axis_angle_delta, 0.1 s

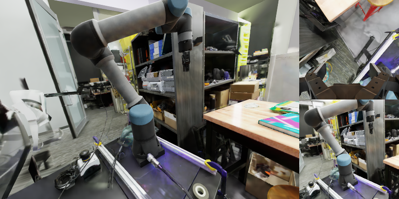R 330 9 321, 2 1 -100, -66 -75 -2, 85. Camera -163 -421 322, 45 86 -24, 87 -49 -12

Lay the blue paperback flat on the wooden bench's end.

position: 0.0 0.7 0.4; rotation: -0.29 -0.93 0.25 1.7
